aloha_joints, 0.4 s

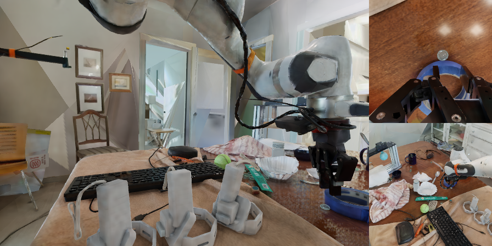R joints -10 57 -18 -67 15 128 19, 725 -301 51, 6 -7 -100, 75 66 0, 35. Camera 173 -392 228, 66 75 -7, 75 -66 3
[-0.179, 1.003, -0.319, -1.167, 0.264, 2.225, 0.340, 0.39]

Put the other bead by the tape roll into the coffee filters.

[-0.160, 0.975, -0.310, -1.296, 0.264, 2.335, 0.301, 0.39]
